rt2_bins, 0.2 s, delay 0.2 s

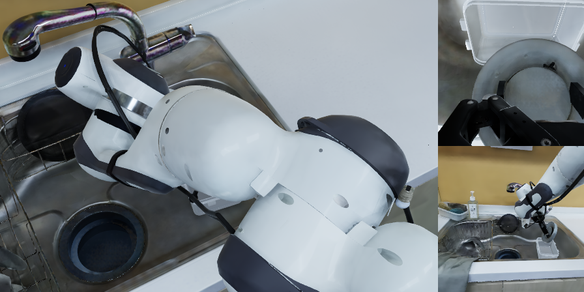R 680 48 278, -8 -57 -82, 98 -19 3, 73. Camera 91 341 1153, 50 -30 -81, -51 -86 0

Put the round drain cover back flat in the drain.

0 129 149 128 146 125 131 159
